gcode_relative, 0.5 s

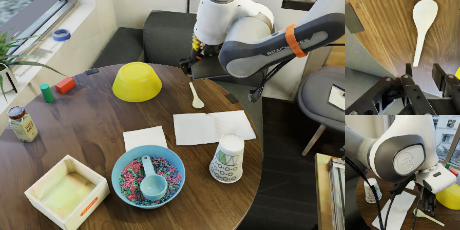R 587 -214 87, 18 -33 -93, 88 48 0, 35. Camera 438 521 651, 22 -67 -71, -95 -31 0

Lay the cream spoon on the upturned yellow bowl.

G91 G1 X1.0 Y6.1 Z-38.3 A0.0 B0.0 C-0.3 S27.3
